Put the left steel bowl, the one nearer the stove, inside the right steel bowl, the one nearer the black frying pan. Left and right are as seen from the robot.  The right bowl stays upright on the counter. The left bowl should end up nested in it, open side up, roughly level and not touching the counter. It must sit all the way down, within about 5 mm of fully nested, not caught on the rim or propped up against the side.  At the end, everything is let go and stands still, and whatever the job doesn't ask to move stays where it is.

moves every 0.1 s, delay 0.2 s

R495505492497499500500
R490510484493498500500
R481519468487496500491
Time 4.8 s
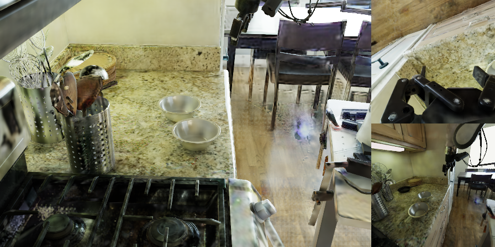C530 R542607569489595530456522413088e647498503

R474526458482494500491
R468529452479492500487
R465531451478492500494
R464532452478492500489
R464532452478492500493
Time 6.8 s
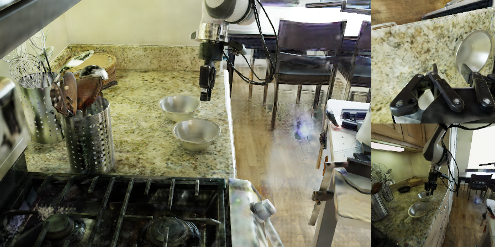C530 R513638519490591459477458412050e610507514

R498499500
hold
hold
hold
hold
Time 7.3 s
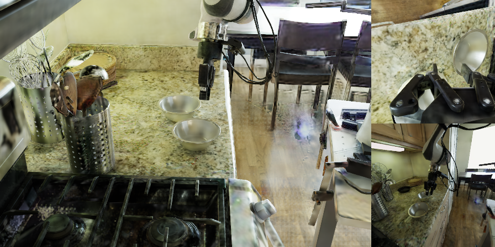C530 R513637519490590457478456413050e610507515

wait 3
R499507490500501500495
R497514480
R496521475501501500494
R496524477
R497524481
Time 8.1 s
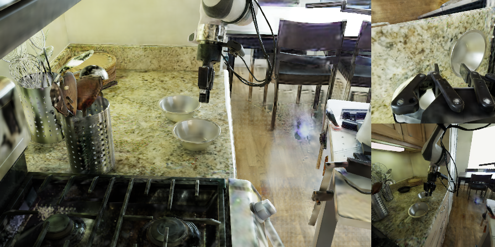C530 R512638515490589456478454414045e609508515

R498519488
R499516492502502501500
R499513495502502501500
R499512496503501501500
R500511497503501501500
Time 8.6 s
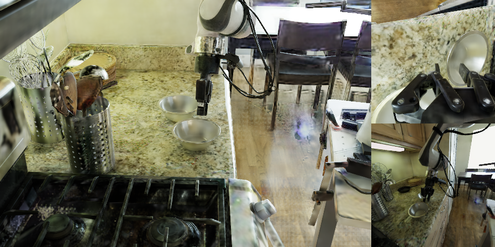C530 R511645508491589455478454414043e605510514

R499511497503501501500
R499511496503501501500
R499509498503500502500
R499508498503500502500
R500507499503500502500
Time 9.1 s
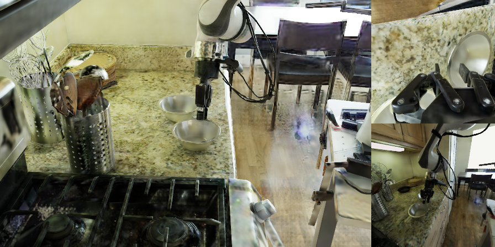C530 R510648507491589455477454414043e603511514

R500506500503501501495
R500505500503501501495
R500505501503501501493
R500504501503501501500
R500504500503501501490
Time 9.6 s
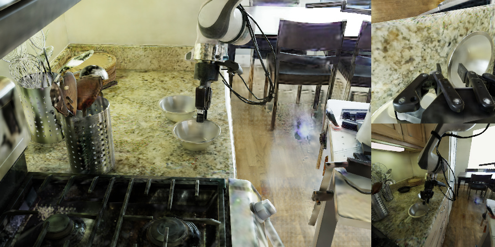C530 R510649506491589455478454414038e602512514

R501504500502501501493
R502503500501501500468
R503502501501500500473
R502501502501500500476
R501500502500500500486
